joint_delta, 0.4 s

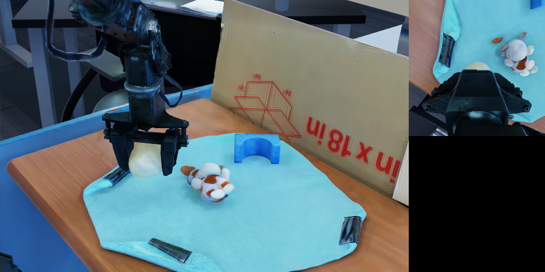R joints 31 9 28 0 51 -10, 247 151 54, 3 1 -100, 66 -75 2, 41. Camera -37 -358 398, 51 72 -48, 81 -58 0

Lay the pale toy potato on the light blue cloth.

R483492570505426489459
